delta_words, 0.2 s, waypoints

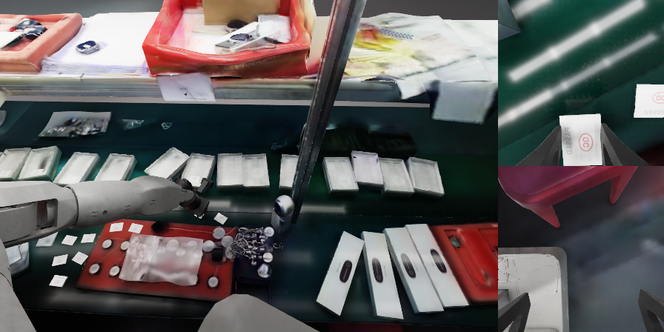R 401 1061 -106, 12 96 26, 89 1 -45, 89. L -197 878 472, 15 97 19, 85 -3 -52, 32. Base. Head 26 52. Camera 912, -1 78 62, 100 1 0

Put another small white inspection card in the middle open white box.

R right 0 tipaway 0 close 1 L left 6 up 32 away 20 tipaway 1 ccw 1 close 5 E500501
